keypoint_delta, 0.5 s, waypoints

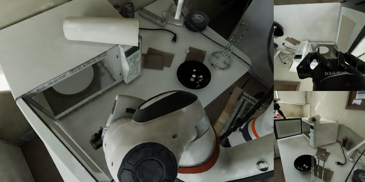R -79 525 150, -27 87 41, -81 3 -58, 60. Camera 864, 0 89 45, 100 0 0

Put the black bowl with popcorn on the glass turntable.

R522511508480487514486482521
